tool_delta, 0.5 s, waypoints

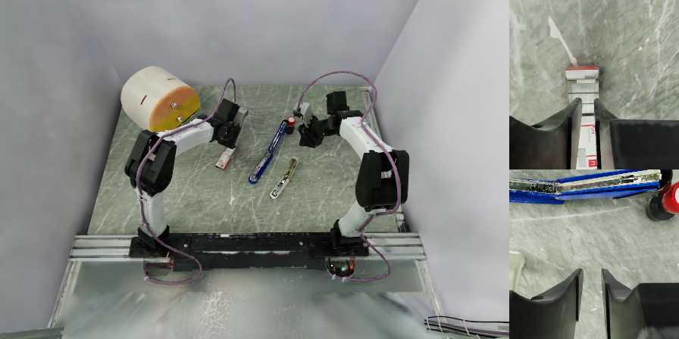R 185 824 552, -62 72 30, 43 -1 90, 19. L -82 889 579, 24 85 47, 90 -1 -44, 11. Camera 936, 1 89 46, 100 -1 0

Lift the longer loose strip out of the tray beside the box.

R499501502500499501499 L512500501501505500499
